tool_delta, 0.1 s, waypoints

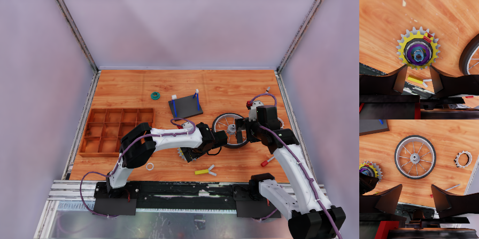R 279 786 392, -11 78 62, 99 0 17, 87. L 53 888 345, -21 91 36, 86 -1 52, 68. Camera 936, -2 86 51, 100 2 0

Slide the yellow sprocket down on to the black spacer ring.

R500500500499500500501 L504499498501500500459
